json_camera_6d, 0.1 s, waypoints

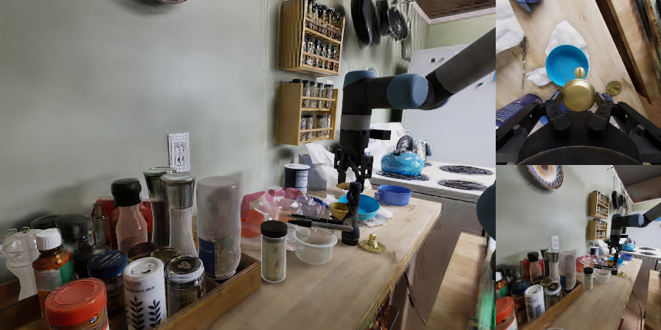R 286 57 750, -1 98 20, 25 19 -95, 70. Camera 320, 1 -98 -20
{"arm": {"position": [0.286, 0.057, 0.750], "rotation": [0.968, -0.040, 0.246, 0.249, 0.192, -0.949], "gripper": 0.070}}

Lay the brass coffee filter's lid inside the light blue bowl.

{"arm": {"position": [0.287, 0.054, 0.750], "rotation": [0.971, -0.036, 0.238, 0.240, 0.195, -0.951], "gripper": 0.030}}
